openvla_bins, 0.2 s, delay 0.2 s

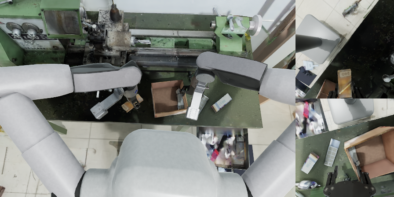R 188 -12 904, 0 31 95, -96 -27 9, 54. L -66 16 875, 0 31 95, -62 -75 24, 37. Camera 971, 0 -31 -95

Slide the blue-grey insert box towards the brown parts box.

135 130 129 128 131 136 194 128 128 128 128 128 128 91
